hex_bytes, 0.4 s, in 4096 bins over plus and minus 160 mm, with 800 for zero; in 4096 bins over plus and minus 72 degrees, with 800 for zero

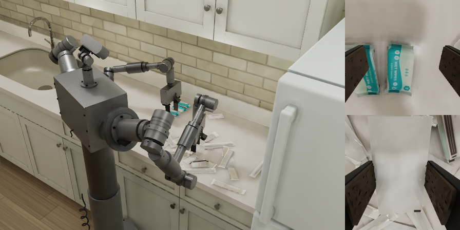R 114 1209 1491, 0 100 10, -37 9 -92, 46. L -2 1206 1799, 4 99 -10, -53 -6 -84, 71. Camera 1275, 0 56 83, 100 0 0

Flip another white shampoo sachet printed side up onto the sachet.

8A667D69D97A7896F975D9857F76C673696E725152
